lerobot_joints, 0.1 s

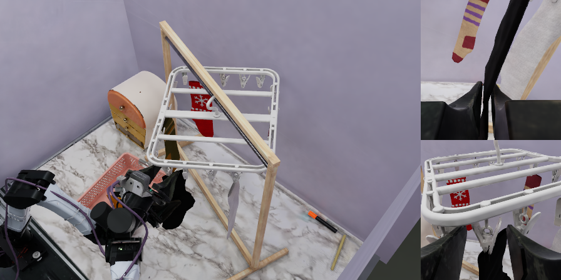R joints 45 68 60 34 32 -16, 338 -101 456, 92 17 36, 17 -98 2, 49. L joints -62 114 66 79 -40 -2, 349 -109 303, 88 -27 40, -42 -83 36, 12. Camera -86 -638 1371, 48 43 -76, 67 -74 0
{"right_j1.pos": 45.0, "right_j2.pos": 68.2, "right_j3.pos": 60.1, "right_j4.pos": 33.5, "right_j5.pos": 32.4, "right_j6.pos": -15.8, "right_grip.pos": 56, "left_j1.pos": -61.8, "left_j2.pos": 113.6, "left_j3.pos": 65.7, "left_j4.pos": 79.4, "left_j5.pos": -40.1, "left_j6.pos": -1.7, "left_grip.pos": 13}

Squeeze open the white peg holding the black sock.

{"right_j1.pos": 45.0, "right_j2.pos": 68.2, "right_j3.pos": 60.1, "right_j4.pos": 33.5, "right_j5.pos": 32.4, "right_j6.pos": -15.8, "right_grip.pos": 52, "left_j1.pos": -61.8, "left_j2.pos": 113.6, "left_j3.pos": 65.7, "left_j4.pos": 79.4, "left_j5.pos": -40.1, "left_j6.pos": -1.7, "left_grip.pos": 0}
